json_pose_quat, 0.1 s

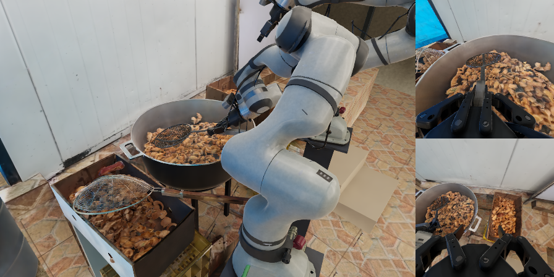R 350 -453 1095, 48 -1 -88, 2 -100 2, 88. L 400 -56 767, 73 26 -63, 24 -96 -11, 23. Camera -87 839 1424, 41 -72 -56, -87 -50 0
{"right": {"position": [0.350, -0.453, 1.095], "rotation": [0.008, 0.968, 0.012, 0.250], "gripper": 0.088}, "left": {"position": [0.400, -0.056, 0.767], "rotation": [0.103, -0.898, -0.086, -0.419], "gripper": 0.023}}

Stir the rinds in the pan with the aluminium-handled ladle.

{"left": {"position": [0.364, -0.046, 0.768], "rotation": [0.105, -0.896, -0.096, -0.420], "gripper": 0.000}}
